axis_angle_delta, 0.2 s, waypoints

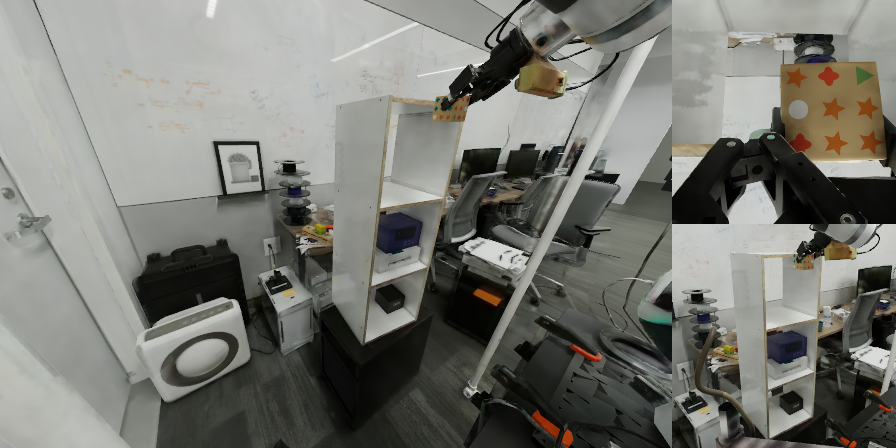R 538 -54 279, 80 -8 -60, 8 100 -2, 58. Camera 170 517 215, 78 -49 -40, -52 -85 3

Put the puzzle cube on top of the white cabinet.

position: 1.3 0.3 7.4; rotation: 0.08 0.04 -1.00 12.1; gripper: 4.0
